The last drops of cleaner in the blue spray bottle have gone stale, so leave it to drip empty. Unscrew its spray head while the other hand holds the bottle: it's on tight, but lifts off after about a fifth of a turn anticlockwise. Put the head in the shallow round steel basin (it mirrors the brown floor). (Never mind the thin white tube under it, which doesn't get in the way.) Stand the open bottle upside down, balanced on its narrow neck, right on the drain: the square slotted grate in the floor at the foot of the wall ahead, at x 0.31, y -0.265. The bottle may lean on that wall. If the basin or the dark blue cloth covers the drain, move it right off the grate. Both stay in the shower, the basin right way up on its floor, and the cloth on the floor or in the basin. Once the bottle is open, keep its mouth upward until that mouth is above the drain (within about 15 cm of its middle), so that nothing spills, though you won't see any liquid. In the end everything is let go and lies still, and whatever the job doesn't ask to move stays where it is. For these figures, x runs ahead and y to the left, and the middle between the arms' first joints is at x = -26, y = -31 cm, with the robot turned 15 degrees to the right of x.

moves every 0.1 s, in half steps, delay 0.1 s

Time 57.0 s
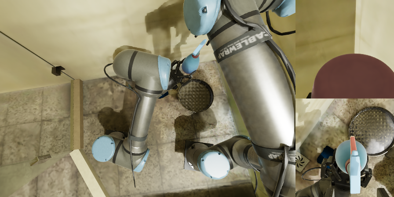C574 R544619342498600499574501432050 L546665343576458549446500584081

R503548500
R503542500
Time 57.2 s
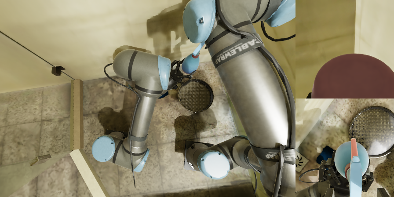C574 R545624342497600499575501433050 L546665343576458549446500584081

R500532500
R500530500
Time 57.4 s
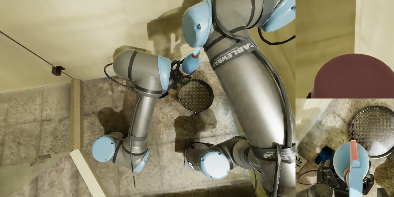C574 R545628342497600499575501434050 L546665343576458549446500584081

R500518500500500500460
R500508500500500500460
